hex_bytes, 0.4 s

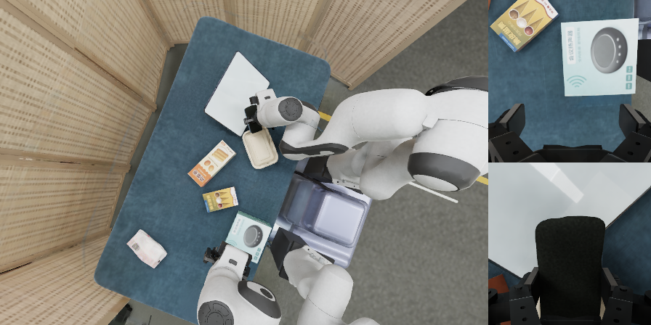R 47 965 237, -27 95 15, 92 22 31, 50. L -49 777 -267, 1 100 2, 90 0 -43, 85. Camera 1098, 0 100 5, 100 0 0

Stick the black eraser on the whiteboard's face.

AD886784096B98B7FEE27800800800800800800003
